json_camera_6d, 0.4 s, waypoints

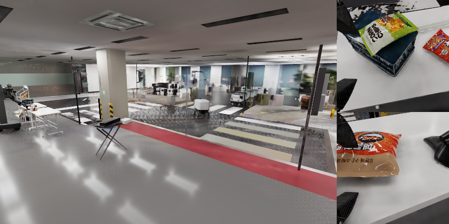R -4368 -94 5516, 69 55 46, -58 81 -10, 79. L -5258 -587 6033, 39 78 48, -68 60 -41, 79. Camera 1100, 0 -98 -22
{"right": {"position": [-4.368, -0.094, 5.516], "rotation": [0.429, 0.196, -0.882, -0.577, 0.810, -0.101], "gripper": 0.079}, "left": {"position": [-5.258, -0.587, 6.033], "rotation": [0.615, 0.167, -0.771, -0.683, 0.602, -0.414], "gripper": 0.079}}

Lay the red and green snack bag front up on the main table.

{"right": {"position": [-4.339, -0.102, 5.527], "rotation": [0.430, 0.199, -0.881, -0.552, 0.830, -0.082], "gripper": 0.079}, "left": {"position": [-5.258, -0.586, 6.033], "rotation": [0.616, 0.166, -0.770, -0.682, 0.602, -0.415], "gripper": 0.080}}
